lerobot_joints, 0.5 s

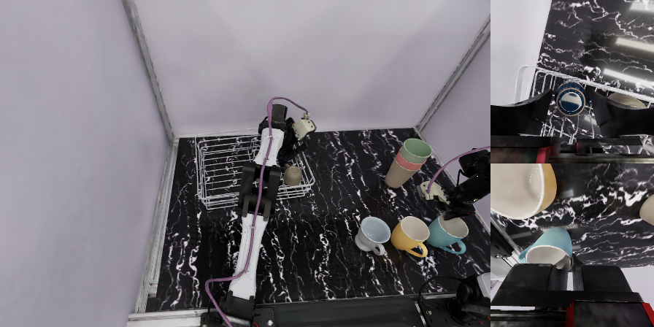R joints -15 91 64 -67 -12 -95, 254 -367 92, 1 22 -98, 98 -17 -3, 6. L joints -16 147 134 -39 28 50, 584 82 86, 40 -60 -69, -91 -32 -25, 83. Camera -115 290 836, 64 -3 -77, -5 -100 0
{"right_j1.pos": -14.6, "right_j2.pos": 91.1, "right_j3.pos": 64.3, "right_j4.pos": -66.6, "right_j5.pos": -12.3, "right_j6.pos": -94.6, "right_grip.pos": 7, "left_j1.pos": -15.9, "left_j2.pos": 146.6, "left_j3.pos": 134.3, "left_j4.pos": -39.0, "left_j5.pos": 28.3, "left_j6.pos": 50.2, "left_grip.pos": 94}

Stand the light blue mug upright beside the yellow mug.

{"right_j1.pos": -14.6, "right_j2.pos": 92.0, "right_j3.pos": 63.5, "right_j4.pos": -65.3, "right_j5.pos": -12.1, "right_j6.pos": -94.4, "right_grip.pos": 0, "left_j1.pos": -15.9, "left_j2.pos": 146.6, "left_j3.pos": 134.7, "left_j4.pos": -39.0, "left_j5.pos": 28.2, "left_j6.pos": 50.1, "left_grip.pos": 89}
